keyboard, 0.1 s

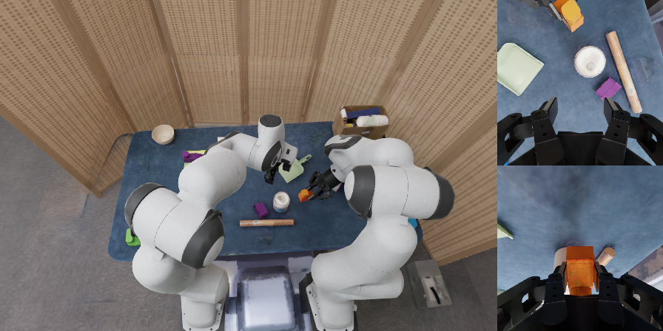R 247 1103 519, -62 75 -21, 30 -2 -95, 30. L 80 982 547, 8 100 -4, -36 -1 -93, 56. Camera 1211, -2 86 52, 100 2 0

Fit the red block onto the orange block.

R> d13 f11 s15 e1 x30 L> d24 f8 w7 e2 l1 x1
